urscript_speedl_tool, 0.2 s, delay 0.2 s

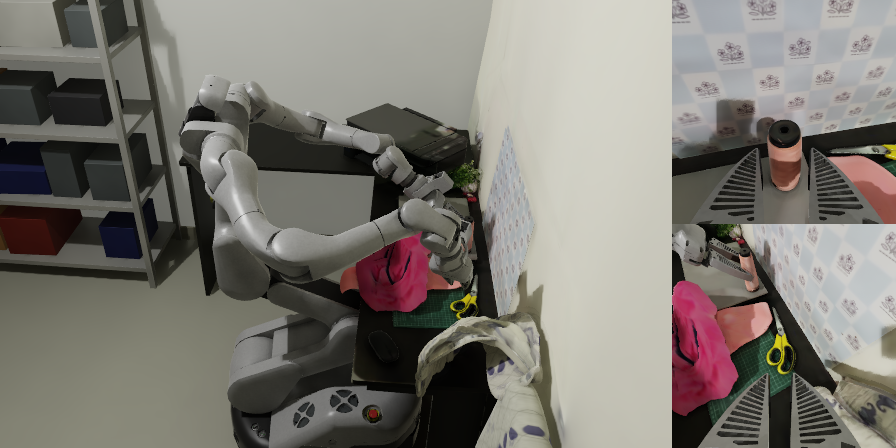R 324 1061 1277, 28 84 47, 86 0 -51, 27. L 410 1144 1629, 73 64 -22, -29 -1 -96, 63. Base. Camera 1236, 0 56 83, 100 0 0

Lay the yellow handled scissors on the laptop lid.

speedl(in_tool([0.000, 0.006, 0.003, -0.02, 0.00, 0.00]), a=5) # right
rq_move(197) # right
speedl(in_tool([-0.001, -0.003, -0.007, 0.00, 0.00, 0.00]), a=5) # left
rq_move(114) # left
set_base([0.000, 0.000, 0.00])
